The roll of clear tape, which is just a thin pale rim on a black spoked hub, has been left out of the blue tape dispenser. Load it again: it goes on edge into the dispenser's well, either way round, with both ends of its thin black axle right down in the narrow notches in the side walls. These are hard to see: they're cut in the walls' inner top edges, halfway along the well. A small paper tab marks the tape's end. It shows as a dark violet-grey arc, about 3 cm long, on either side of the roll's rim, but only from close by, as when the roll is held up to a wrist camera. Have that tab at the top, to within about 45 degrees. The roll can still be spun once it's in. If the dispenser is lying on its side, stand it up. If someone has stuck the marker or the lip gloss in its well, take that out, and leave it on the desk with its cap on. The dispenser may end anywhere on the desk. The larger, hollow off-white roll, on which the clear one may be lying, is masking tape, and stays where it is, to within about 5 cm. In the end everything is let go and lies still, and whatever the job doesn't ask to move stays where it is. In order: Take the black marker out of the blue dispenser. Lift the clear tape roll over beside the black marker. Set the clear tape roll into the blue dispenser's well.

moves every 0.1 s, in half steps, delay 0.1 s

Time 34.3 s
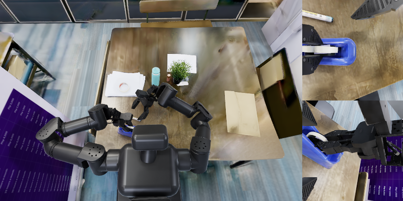C562 R473768359442569457459521589101e578738339 L467786343539592495478504402021e372715305

L499516492
L499514492
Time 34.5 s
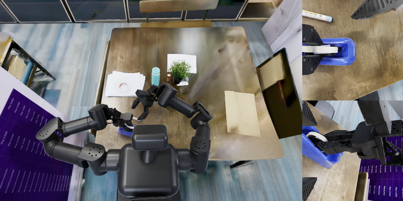C562 R473768359442569457459521589101e578738339 L467787343539592495478504402021e372715305

L499514492
L499514492
L499514492
L499514492
L499514492
L499514492
L499514492
L499514492
L500514494
L499504492
L499496492
L499494492
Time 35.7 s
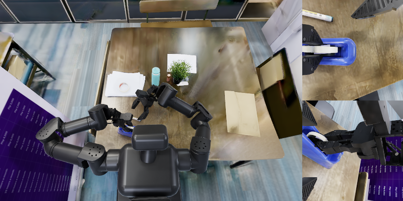C562 R473768359442569457459521589101e578738339 L467787342539592495479503402021e372715305

L502490494
L500492496
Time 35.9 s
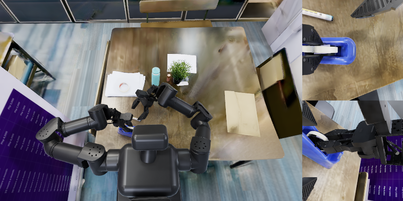C562 R473768359442569457459521589101e578738339 L467786342539592494479503402021e372715305

L500498498
hold
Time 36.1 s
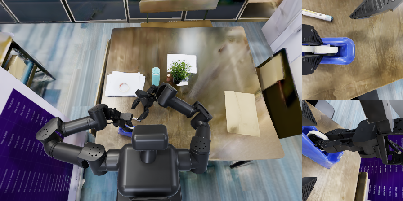C562 R473768359442569457459521589101e578738339 L467785342539592495479503402021e372715305

hold
L500502494
L497506492
L498508494
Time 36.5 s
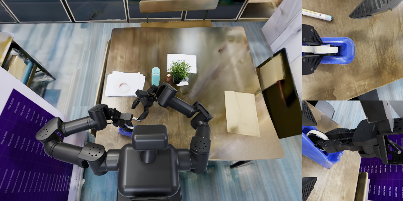C562 R473768359442569457459521589101e578738339 L467786341539592495479503402021e372715304

L500510496
L500512496
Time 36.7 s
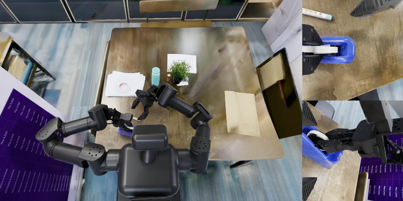C562 R473768359442569457459521589101e578738339 L467786341539592495479503402021e371715304

L500512496
L500512496
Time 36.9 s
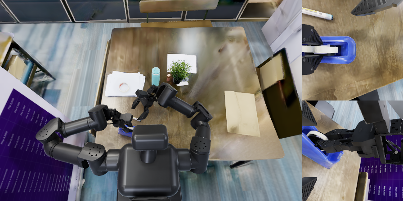C562 R473768359442569457459521589101e578738339 L467787341539592495479503402021e371716304

L500512498
L500510498
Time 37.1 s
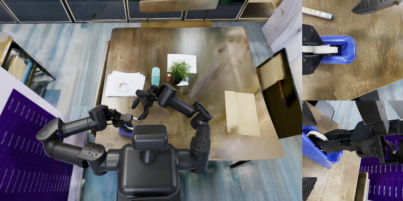C562 R473768359442569457459521589101e578738339 L467788341539592494479503402021e372716304

L500506498
L500504498
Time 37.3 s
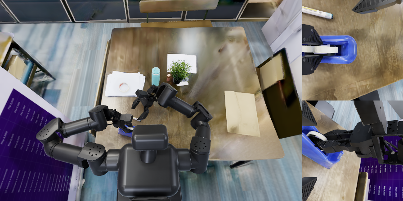C562 R473768359442569457459521589101e578738339 L467788341539592495479503402021e372716304

L500504498
L500504498
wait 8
L500502498498500500515
L500502498498500500515
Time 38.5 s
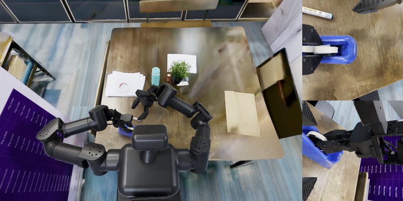C562 R473768359442569457459521589101e578738339 L467789341539592494479503402022e372716304

L498496498498500500515
L496490498500500500508
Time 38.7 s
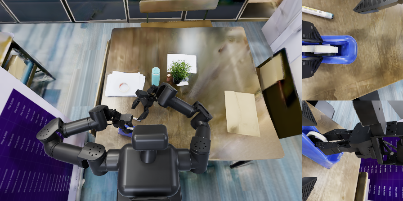C562 R473768359442569457459521589101e578738339 L467789341539592494479502402032e372716304

L492468503502500500517
L490448503500500500514
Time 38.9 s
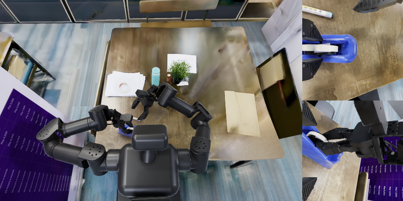C562 R473768359442569457459521589101e578738339 L466787340539592493479501402041e371715304

L489426509502500500528
L485416509504500500522
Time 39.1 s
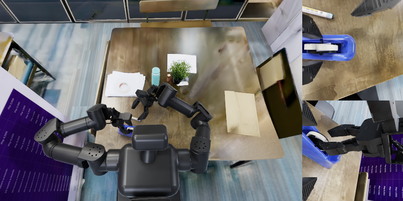C562 R473768359442569457459521589101e578738339 L465780340539592492479500402054e370713303

L491446511504498500514
L497480508504498500505
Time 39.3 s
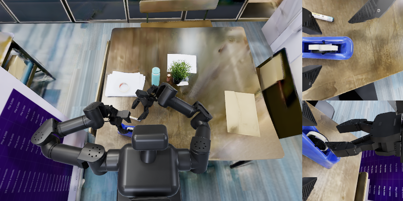C562 R473768359442569457459521589101e578738339 L464774341539592493479502402068e370711302

L500496502
hold
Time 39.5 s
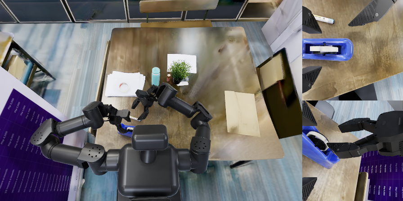C562 R473768359442569457459521589101e578738339 L464774341539592494479502402069e370711302

hold
hold
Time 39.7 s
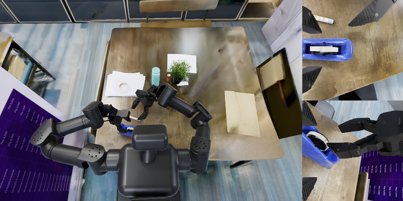C562 R473768359442569457459521589101e578738339 L464774341539592494479502402069e370711302

hold
hold
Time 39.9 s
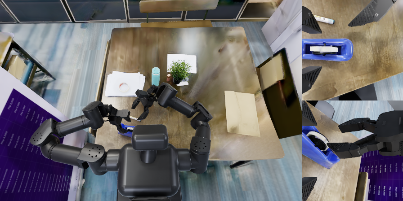C562 R473768359442569457459521589101e578738339 L464773341539592494479502402069e370711302

hold
hold
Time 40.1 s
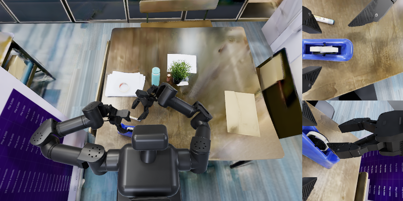C562 R473768359442569457459521589101e578738339 L464773341539592494479503402069e370711302

hold
hold
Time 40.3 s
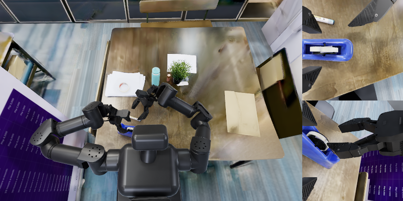C562 R473768359442569457459521589101e578738339 L464773341539592494479503402069e370711302

hold
hold
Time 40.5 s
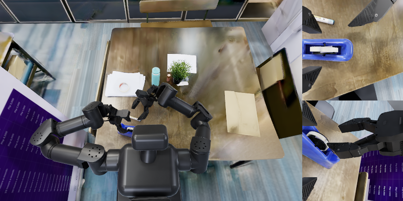C562 R473768359442569457459521589101e578738339 L464773341539592494479503402069e370711302

hold
hold
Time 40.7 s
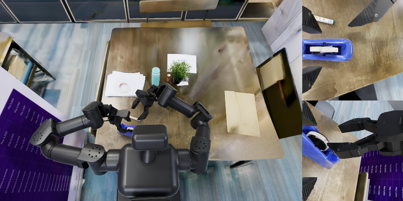C562 R473768359442569457459521589101e578738339 L464773341539592494479503402069e370711302

done
